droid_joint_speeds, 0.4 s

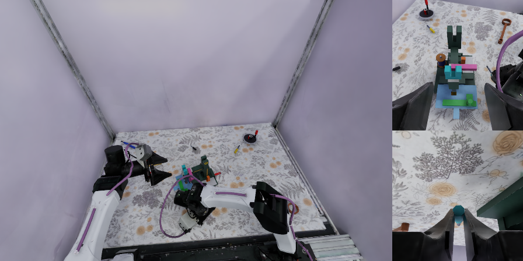R joints 64 116 87 -66 9 -61, 196 -22 48, 10 -15 -98, 81 59 -1, 12. L joints 0 69 59 -16 72 24, 288 149 288, 27 -95 -14, -96 -28 1, 66. Camera -95 53 879, 70 -5 -72, -9 -100 -2

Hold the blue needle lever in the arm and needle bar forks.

[-0.52, -0.36, 0.28, -0.37, 0.09, -0.65, 1.00, 0.00, 0.00, 0.00, 0.00, 0.00, 0.00, 0.23]
